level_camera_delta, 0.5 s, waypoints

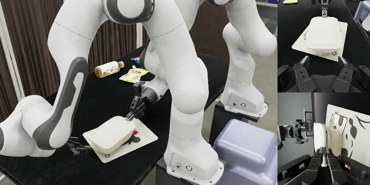R -41 717 954, -61 29 -73, 19 96 22, 5. L -210 689 754, 50 62 61, 77 0 -63, 63. Camera 781, 0 53 85, 100 0 0

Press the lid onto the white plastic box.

R499502501501500500495 L544490556489501509460
